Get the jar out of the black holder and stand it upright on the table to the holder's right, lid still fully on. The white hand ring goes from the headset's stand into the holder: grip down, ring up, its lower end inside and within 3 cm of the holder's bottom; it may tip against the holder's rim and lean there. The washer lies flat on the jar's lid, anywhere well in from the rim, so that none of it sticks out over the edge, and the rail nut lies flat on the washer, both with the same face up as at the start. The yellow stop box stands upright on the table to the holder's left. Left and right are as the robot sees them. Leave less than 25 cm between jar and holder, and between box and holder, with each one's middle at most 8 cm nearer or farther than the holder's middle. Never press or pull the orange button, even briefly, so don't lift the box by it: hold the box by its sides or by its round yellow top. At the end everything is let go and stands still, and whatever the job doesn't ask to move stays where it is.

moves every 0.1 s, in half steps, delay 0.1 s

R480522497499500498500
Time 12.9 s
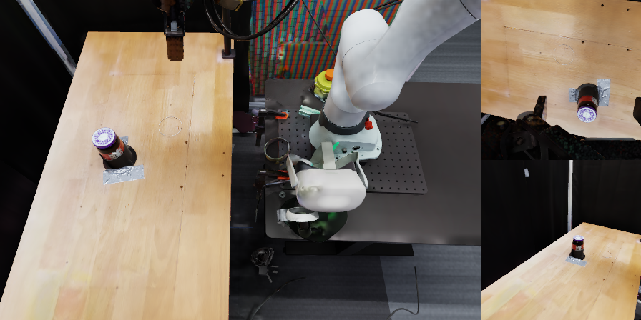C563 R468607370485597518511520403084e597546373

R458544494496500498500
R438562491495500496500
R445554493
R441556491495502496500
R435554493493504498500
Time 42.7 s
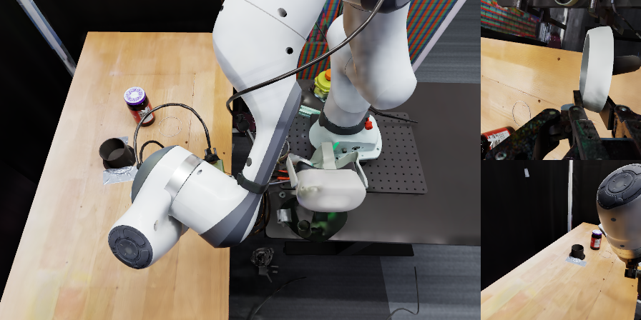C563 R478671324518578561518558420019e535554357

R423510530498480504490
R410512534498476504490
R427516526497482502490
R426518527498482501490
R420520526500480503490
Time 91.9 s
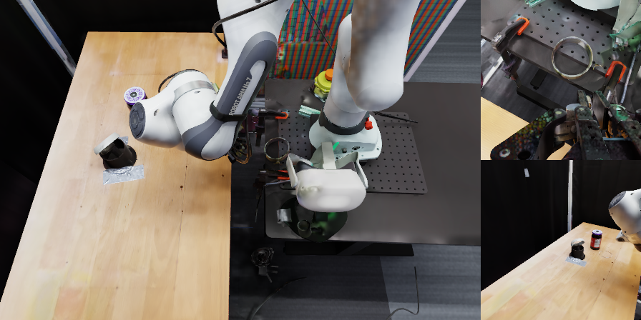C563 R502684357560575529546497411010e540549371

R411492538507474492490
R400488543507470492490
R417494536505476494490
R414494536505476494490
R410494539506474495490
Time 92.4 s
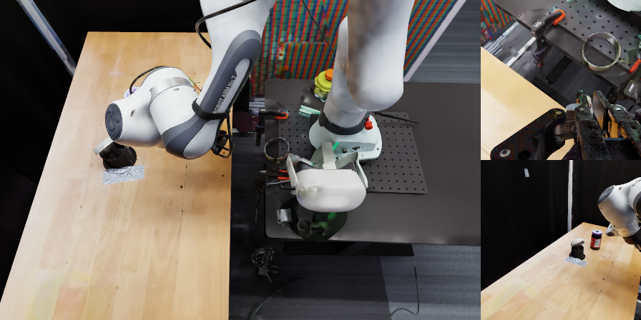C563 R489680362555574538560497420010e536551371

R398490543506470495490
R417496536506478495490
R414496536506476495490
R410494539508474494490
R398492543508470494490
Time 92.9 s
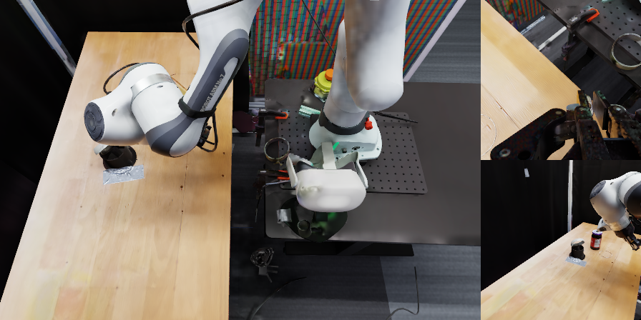C563 R476676367548574547572497431010e532553371

R414496536506478495490
R413498537506478495490
R408498540506476495490
R396496544508474497490
R417502536508480497490
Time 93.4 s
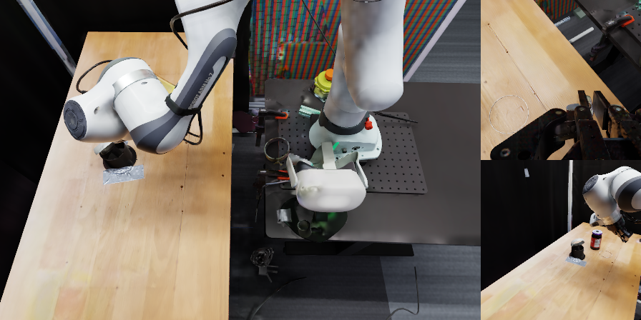C563 R463672372539574554583498444010e529555371

R414506536508484494490
R408510540508484494490
R398510543506482495490
R390516546508484497490
R387520549508488497490
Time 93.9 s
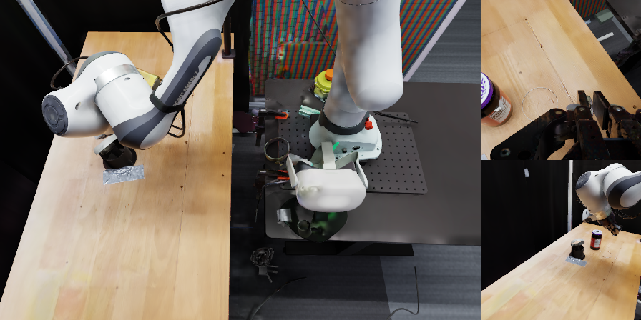C563 R447669377532574559589498455009e523559372

R390522546508490497490
R388528547506494495490
R391532548506498495490
R396536547506500495490
R418536538509500496490
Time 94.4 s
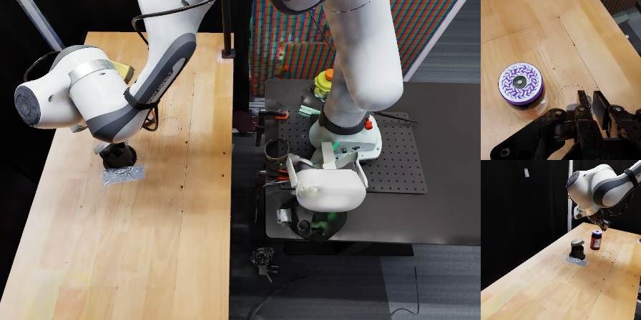C563 R432669383528574560591498459009e516564372

R429536535509500496490
R436534532509500496491
R439530532508500497491
R444528531508502497491
R451528528508502497491
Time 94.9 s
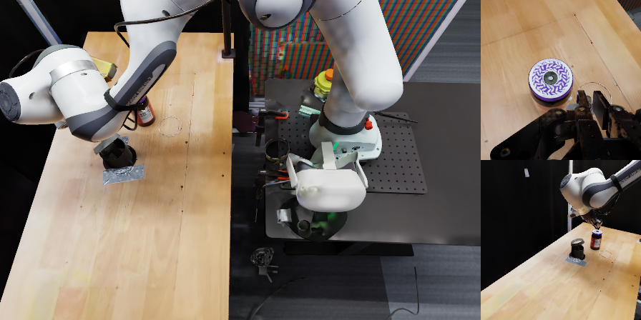C563 R422671387529574560591497460009e509572373

R457528526509500496491
R462528526509500496491
R463528524509500496491
R465528526510500497491
R466528525510500497491
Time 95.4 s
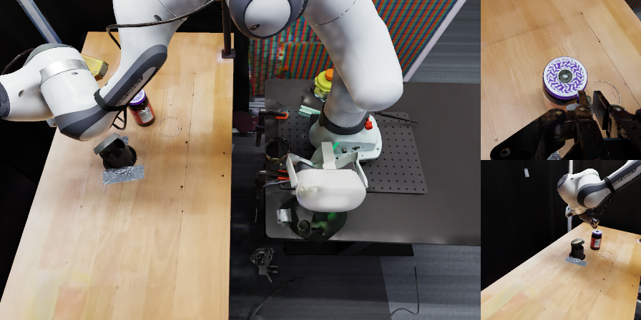C563 R418672388529574560591497460009e506576373

R472526523510500497491
R478526521510500497491
R483524520510500497491
R484524519510500497491
R487522519510500497491
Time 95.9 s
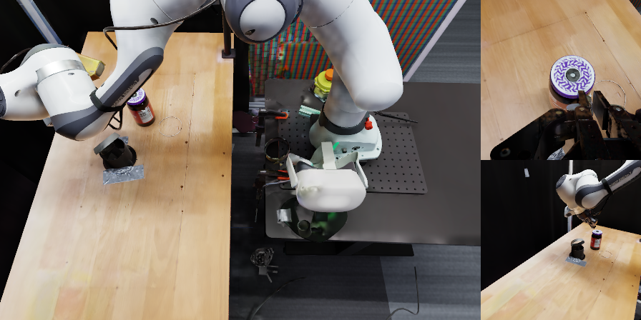C563 R416672388529574560591497460009e504578372

R487522519510500497491
R488524514508500497491
R490520507
R494512502
R497504500
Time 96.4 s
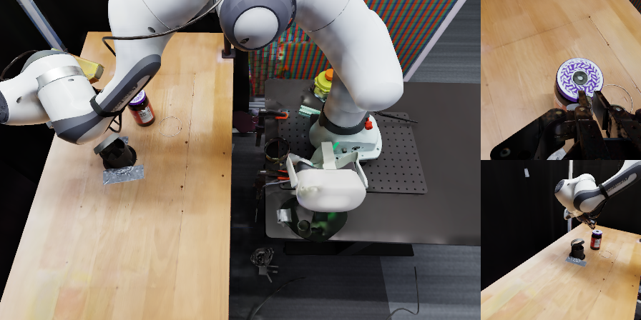C563 R414675391530572563591497460009e502581372

hold
R503494500
R503494500
R504496502
R506498501
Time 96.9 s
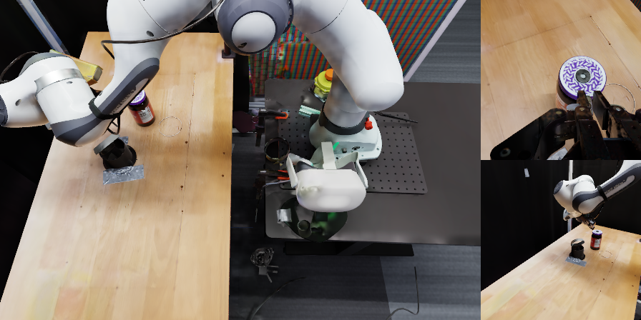C563 R414675391530571563591498459009e502582372

R506498501
R506498501
R506498501
R506498501
R517502523
R525506541
R531508552
R524510542
R519510536
R516512528
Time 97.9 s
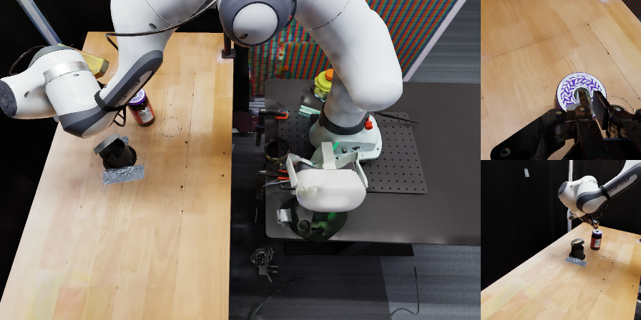C563 R417676397532570563591496458009e503580374

R513512525
R512512523
R507510517
R503514510
R499516506
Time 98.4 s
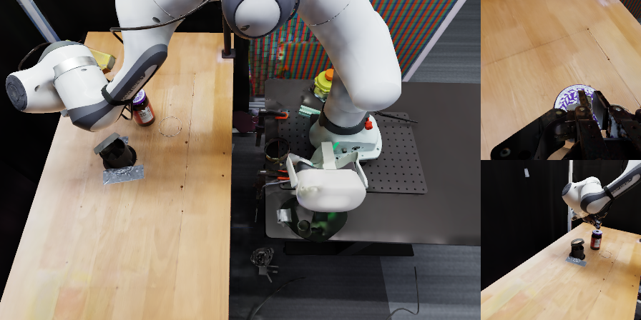C563 R420677401532570563591496458009e504578376

R498516504
R497518502
R495522504
R495520504
R495516504
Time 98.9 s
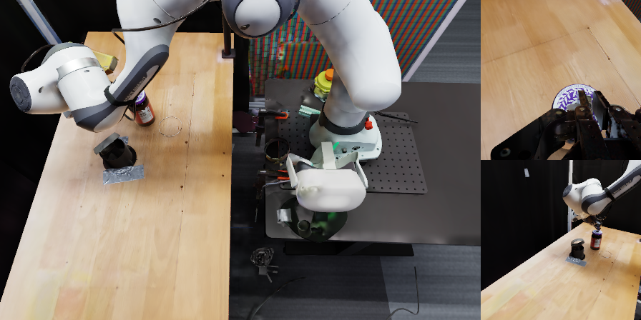C563 R420679402532571563591496459009e504577376

R494514502
R492512503
R491512502
R491512502
R494510502
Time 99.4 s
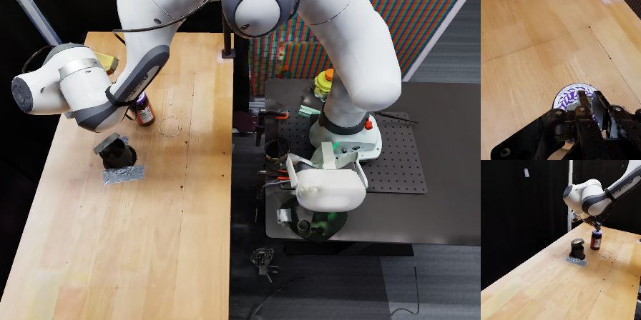C563 R420680402531571563591496460009e504577376

R498508501
R499504498
hold
hold
hold
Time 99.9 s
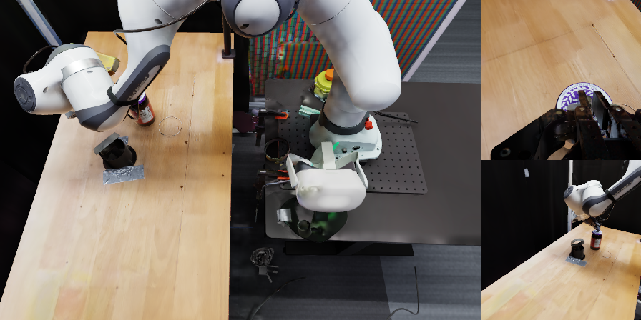C563 R420681402530571563591497460009e504577376

hold
hold
hold
hold
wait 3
R500500500500500500514
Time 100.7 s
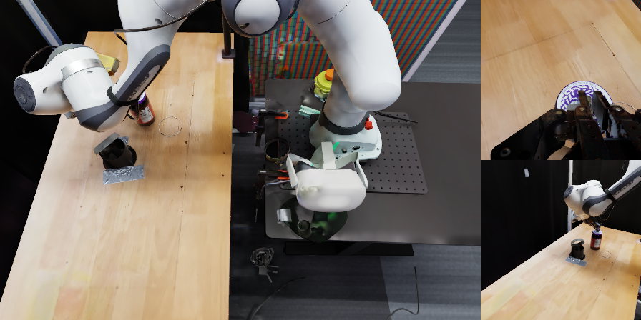C563 R420681402530572563591498460009e504577377

R500500500500500500509
R501500502500500500509
hold
hold
hold
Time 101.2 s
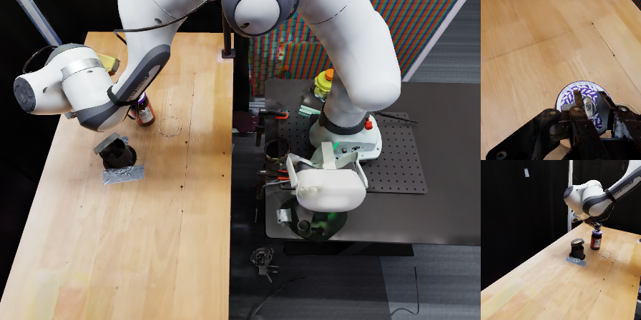C563 R420681402530572563591498460018e505577377

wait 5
R499470496
R500442493
R528436491
R560442491
R580458491
R601476493499510498540
R610490494497518502540
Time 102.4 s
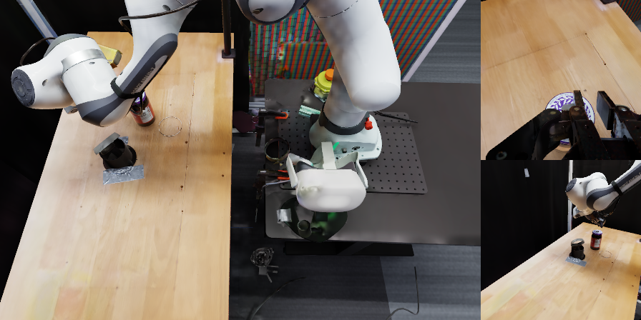C563 R425673401529571564592498460019e510570377

R601498495495520504540
R600506498493530508540
R602510500493540510540
R578510498493534510539
R577510500493538510530
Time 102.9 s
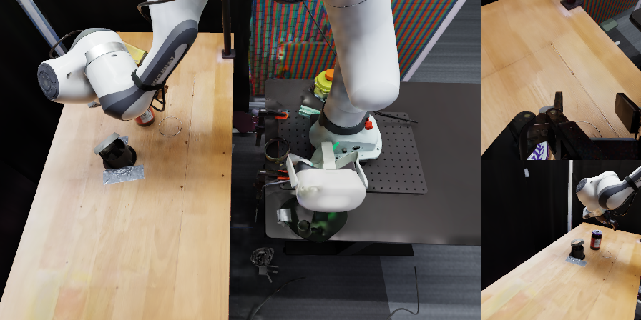C563 R444673402539572558583501444062e518562378

R583512498494542512522
R568508497493536510514
R573508501493538510505
R580508501494544512500
R564506500495536511500
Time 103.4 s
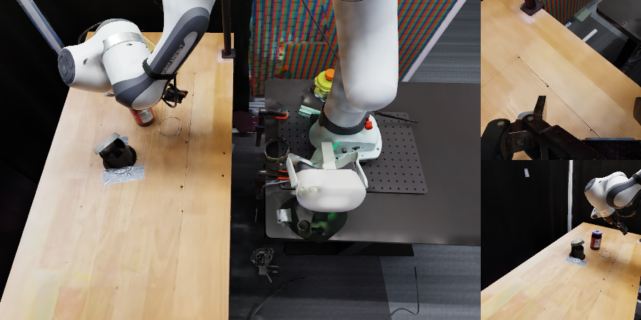C563 R456676402546574549570503429084e523558380

R570506501494540512500
R578508498492544513500
R562506497494536512500
R570506501494540512500
R576506499495544514500
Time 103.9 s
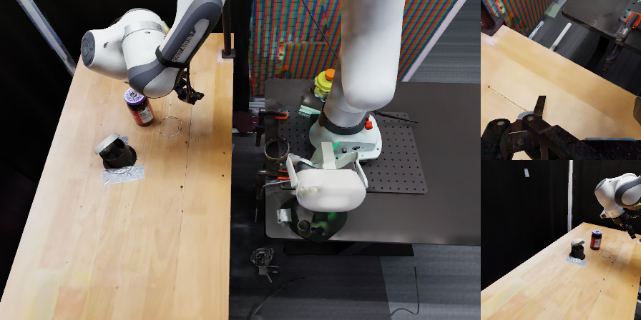C563 R470679404553577536549506413084e530554382

R562504497494536512500
R568504497495540514500
R575504497495544514500
R559502496494536512500
R565504497495540514500
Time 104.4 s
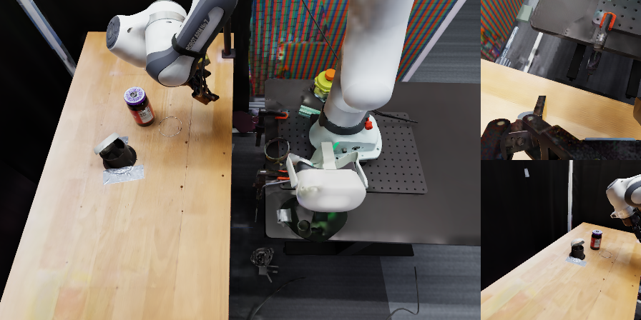C563 R483681405556579523529507405084e537550383

R570504498493544515500
R556502496495538514500
R562502499495540514500
R568502497496544515500
R552500496495536514500
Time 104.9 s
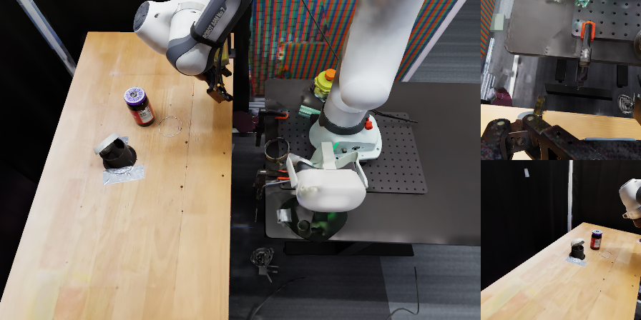C563 R496684406556582510507507400084e545547384

R560502498496540515500
R565502497495546516500
R549500496496538515500
R556500499496540515500
R562500499497544517500
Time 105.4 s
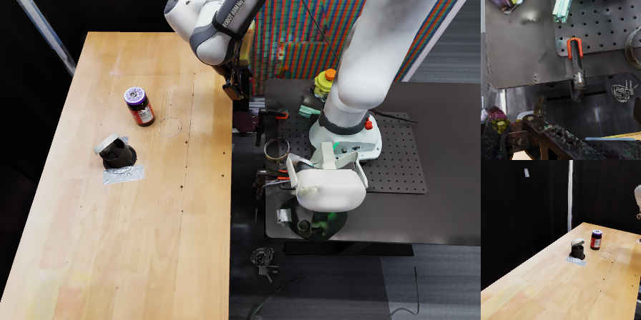C563 R509686407553585496483506402084e555544384

R548498497496538515500
R553500501496542515500
R560500503497546517500
R542498504496538515500
R548496512496542515500
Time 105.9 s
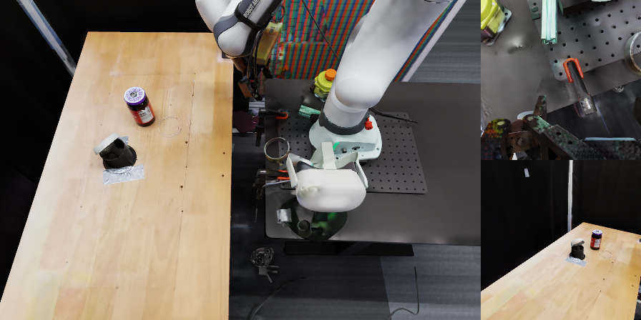C563 R523689408547587484460505408084e565543382

R550496518498548514500
R556494533498554514500
R561494542499558513500
R538492534501542512500
R536490543503542510500
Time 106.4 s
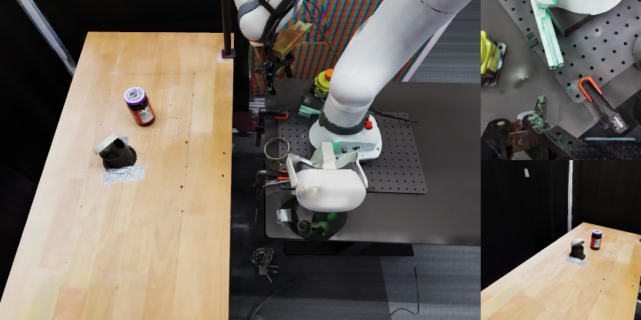C563 R537690413536588470433502426084e574542381

R539490553503544508500
R531490549502536506500
R542492554502538506500
R550496558504542505500
R540496550504534505500
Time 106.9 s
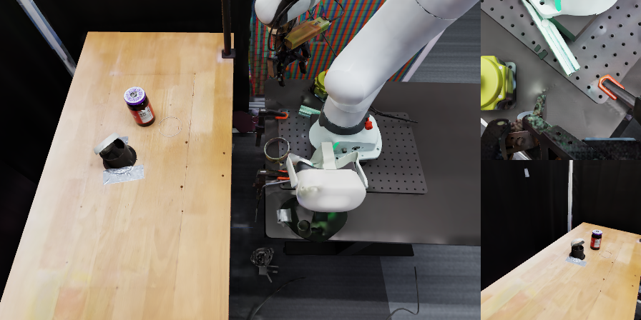C563 R546690420526589463417501444084e578542380

R551498552502538503500
R557502555504542502500
R551502549504536502500
R561506552503538500500
R568510552502540499500
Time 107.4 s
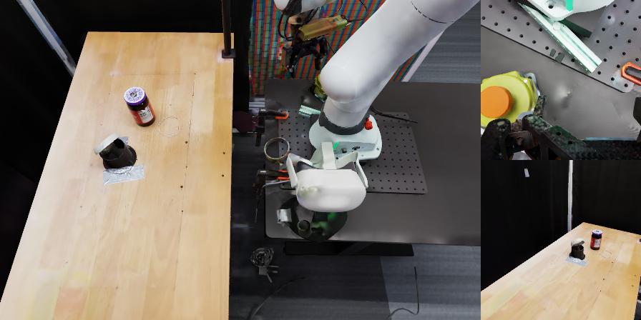C563 R555691425516590459407500462084e579543380

R561510549502536499500
R567510555502538499500
R567510557502536499500
R568508559500536497500
R551506549500526497500
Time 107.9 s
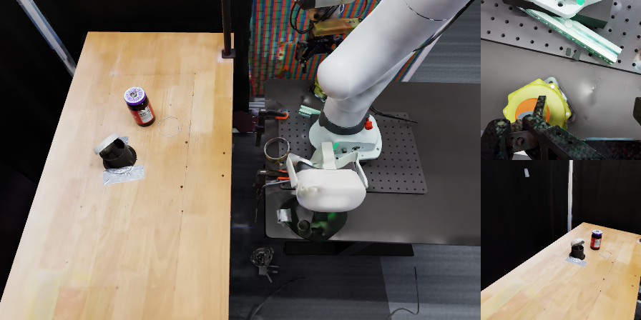C563 R566693430506590457401499485084e580543383

R544504547499522498500
R538504544500520500500
R536504543500520500500
R534502542501518502500
R530502540501516502500
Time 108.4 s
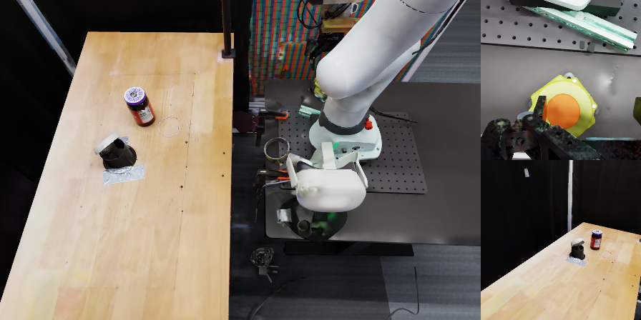C563 R573695433502590456400501497084e578543387

R526500538501514502500
R526500538501514502500
R526500538500514503500
R524500537501512504500
R522500533502508503500
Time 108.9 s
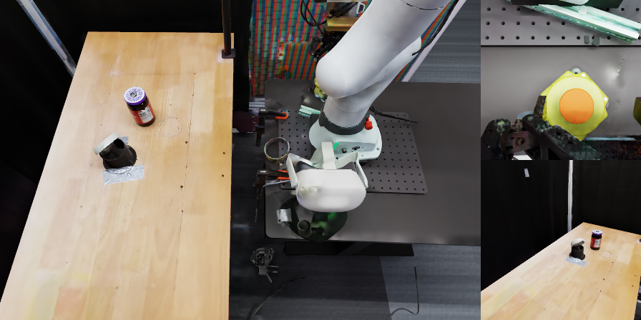C563 R576695435499590456400501505084e578543389

R518498531502506503500
R511498529
R511496529
R510496530
R511496529
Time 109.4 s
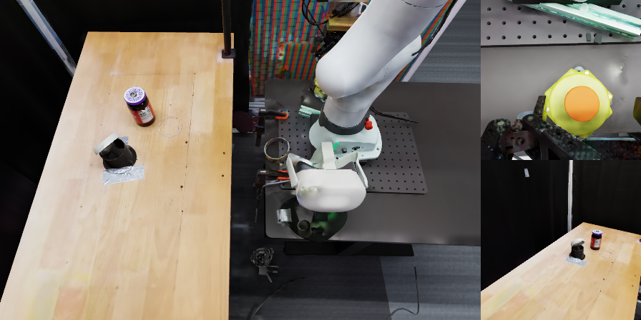C563 R577696436498590456400501507084e577543390

R509496523
R506498515
R502500506
hold
hold
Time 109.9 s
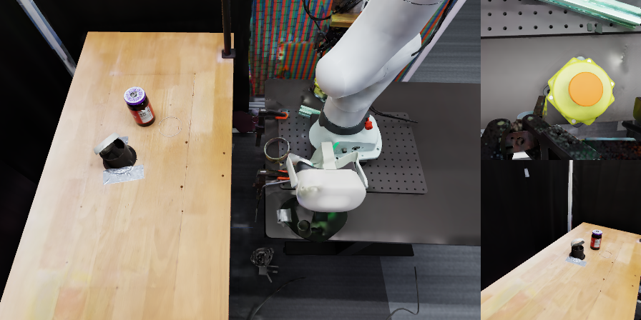C563 R579696440496590457400500508084e577543392

R496498498
R496498498
R496498498
R496498498
R496498498
R496498498
R496498498
R497498500
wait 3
R500520500
R499542498
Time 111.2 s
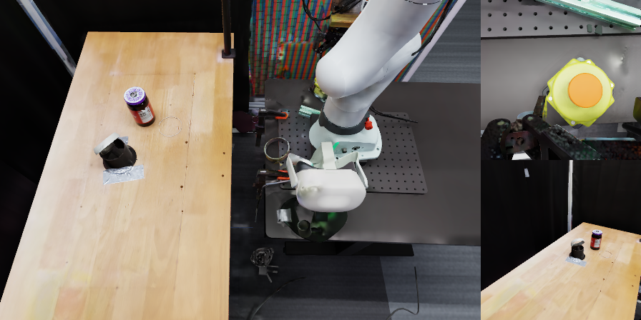C563 R578696439496590456400500508084e576544393

R502544499
R508556497
R512560496
R513554498
R512550493
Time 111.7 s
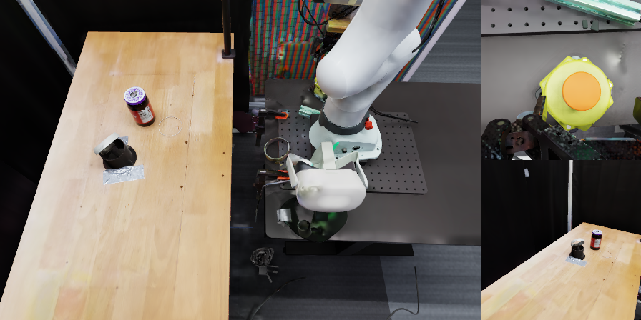C563 R577701439494590456400498510084e572545399

R511542492
R509536488
R507528492
R506522488
R505518484
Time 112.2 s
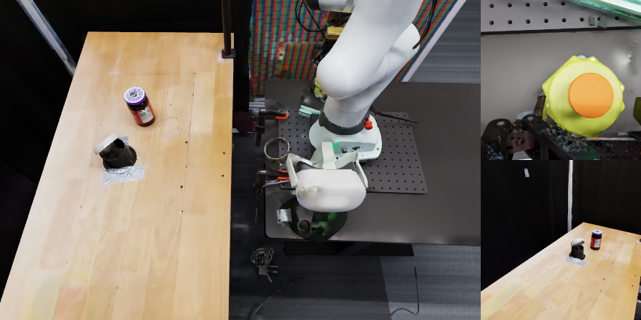C563 R578706438495589455400499509084e567547405

R503516478
R502516476
R503514480
R503510488
R501508492
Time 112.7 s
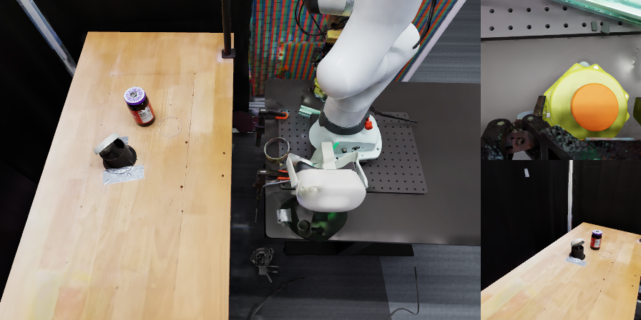C563 R578707435495589455400499510084e567547405

R502508493
R502508493
R502508493
R501506494
R500504497
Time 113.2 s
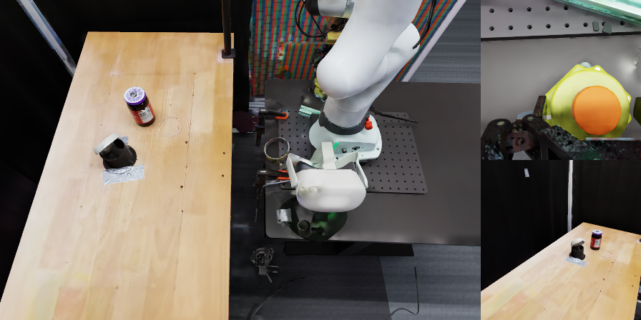C563 R578708434496590456400500509084e567547405

hold
hold
hold
hold
hold
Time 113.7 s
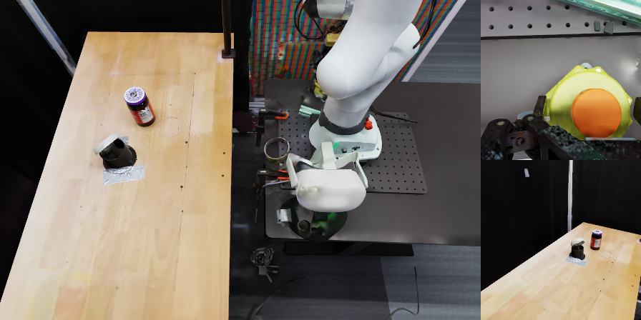C563 R578709434497590457400500508084e567547405

R503498500500502500484
R503498500500502500484
R500498500500502500486
R499492498500504500490e507498492
R499494498500504500490
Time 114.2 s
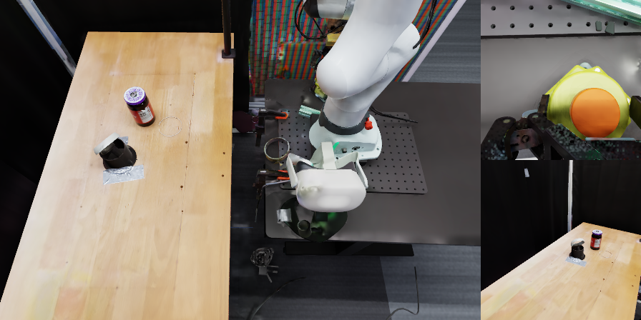C563 R579708434497590457400500507078e567547405

R498494501500504500490
R496494501
R496494501
R496494501
R496494501
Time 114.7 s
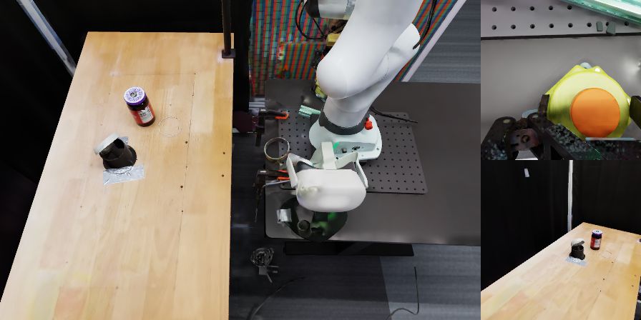C563 R579708434497590457400500508078e568547404

R493466500
R494438499
R488414497
R480402497
R452418488502496506490
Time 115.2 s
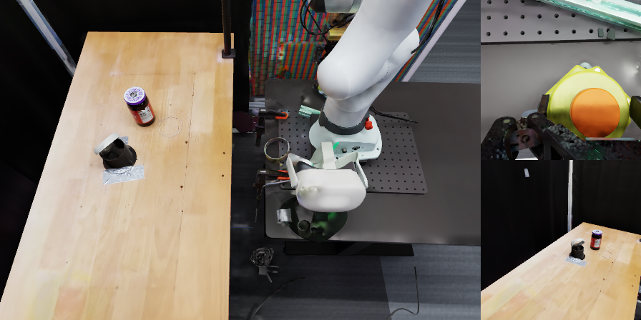C563 R580702434500590456400503507078e574545397

R430440479502490506490
R424462474500486503490
R416476470498482501490
R413484470498480497490
R407486469498478497490
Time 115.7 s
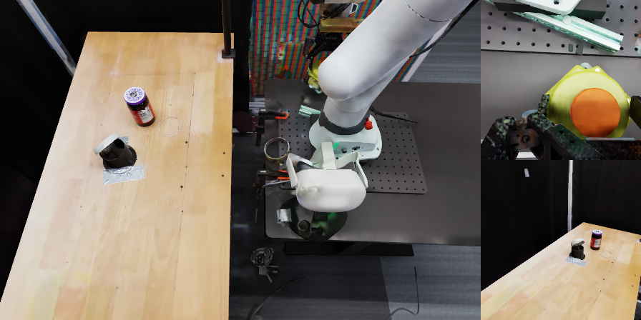C563 R566693431501591458400499497078e583543382

R428488476496486498490
R425488473494486499490
R421488471496484501490
R408488466496482501490
R426490470494486499490
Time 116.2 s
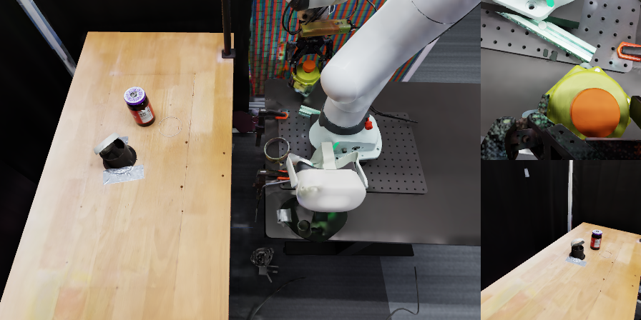C563 R554692427506591458401500485078e583543381

R425490466494486499490
R423492460494482499490
R416492453494480499490
R432492461496484498490
R432494458496484498490
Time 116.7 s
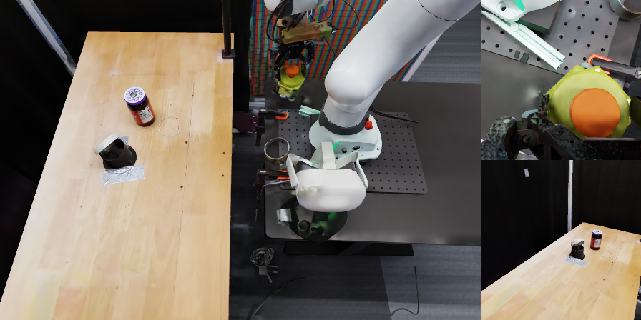C563 R541691421512591459404500472078e581543382

R430496452496482498490
R420496445496478498490
R432496455496484498490
R430498455496484498490
R426500453496486498490
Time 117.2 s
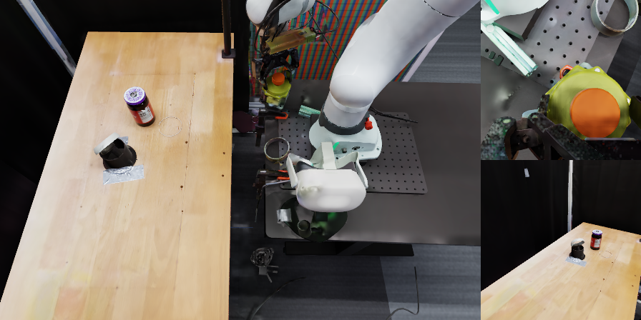C563 R529690411517591461409500459078e578543382

R418502446496484498490
R431504457498488497490
R430508455496490495490
R424510451496494495490
R414510444496494495490
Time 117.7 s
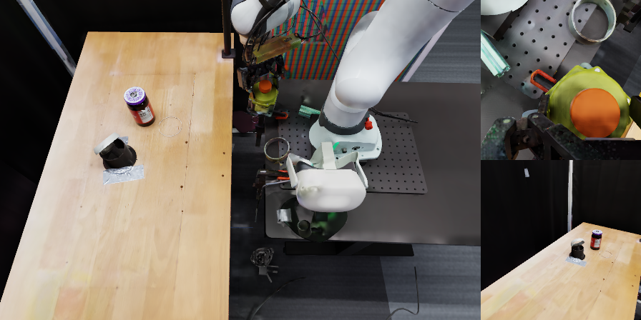C563 R518689403520591463413499451078e574542382

R428510453496496495490
R426512450
R423514445
R414514437
R428514446
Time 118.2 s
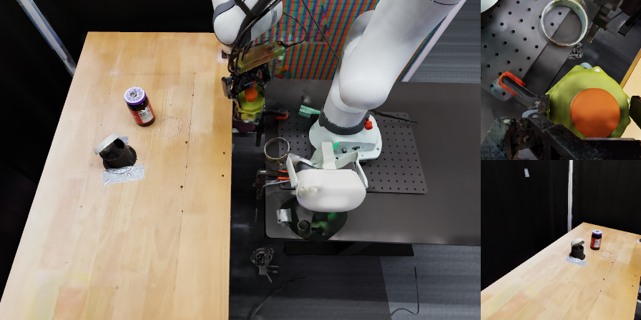C563 R508689395521591464414499449078e569542383

R426514443
R422516441
R413516432
R427516442
R425518438
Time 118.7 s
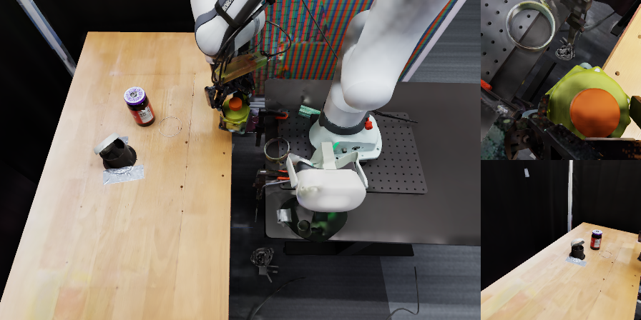C563 R496688386521591464414499448078e562543382

R423518435
R412518428
R427518437
R426520433
R422520428495502496490
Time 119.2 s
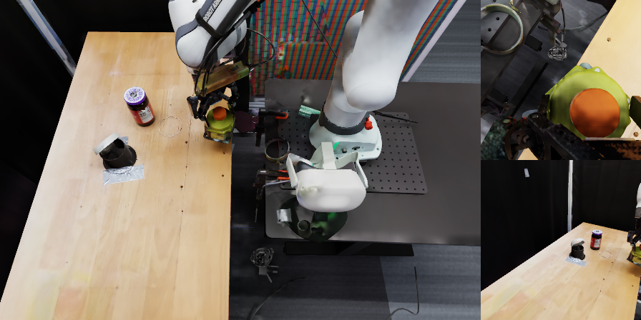C563 R485688377521591464414500448078e554544382

R413520422495502496490
R427520432495502496490
R425522428495502496490
R423524425494502495490
R416524416494502495490
